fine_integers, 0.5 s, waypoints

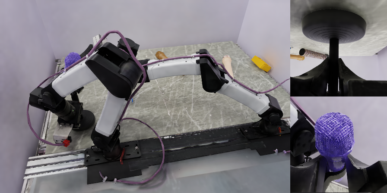R 171 410 276, -22 93 28, 89 7 46, 34. L 191 423 64, 48 -13 -87, 26 96 0, 17. Camera -489 273 687, 75 -13 -65, -18 -98 -1
17140,41001,27593,-5933,-13346,-15450,3411,19096,42270,6375,3478,26045,-977,1669

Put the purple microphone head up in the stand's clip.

17072,41075,27156,-5922,-13477,-15494,6010,19113,42178,6409,3392,26026,-1073,0
